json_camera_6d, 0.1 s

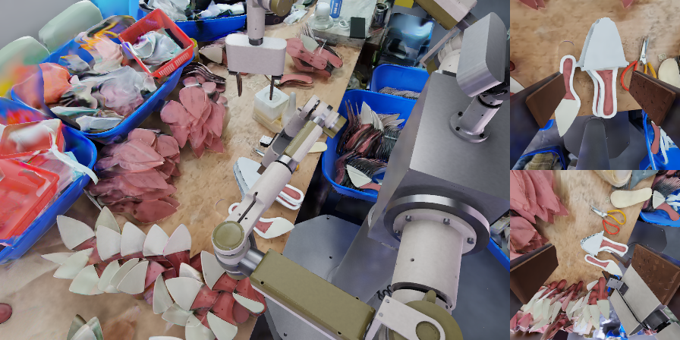R 2 -224 1009, 0 58 81, 99 13 -9, 83. L 40 -22 1084, -30 44 85, 48 -69 53, 73. Camera 1073, 0 -58 -81
{"right": {"position": [0.002, -0.224, 1.009], "rotation": [0.154, -0.805, 0.573, 0.988, 0.126, -0.089], "gripper": 0.083}, "left": {"position": [0.040, -0.022, 1.084], "rotation": [-0.821, -0.571, 0.002, 0.485, -0.695, 0.531], "gripper": 0.073}}

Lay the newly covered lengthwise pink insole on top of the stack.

{"done": true}
